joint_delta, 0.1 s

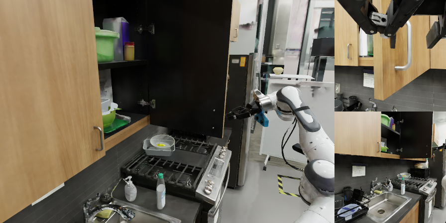R joints 53 -65 -74 -62 -5 86 -64, 281 -553 605, 83 41 -36, 43 -90 -3, 50. Camera 79 577 951, 43 -86 -28, -89 -45 0

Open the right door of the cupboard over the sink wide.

R526493501526498492483499
